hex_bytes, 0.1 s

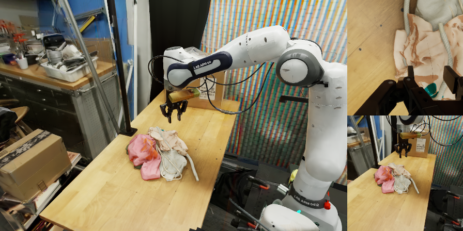R 3 604 915, -1 100 -4, -90 -3 -44, 42. Camera 784, 0 54 84, 100 0 0

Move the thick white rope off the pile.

78C84E8178027F583B92E
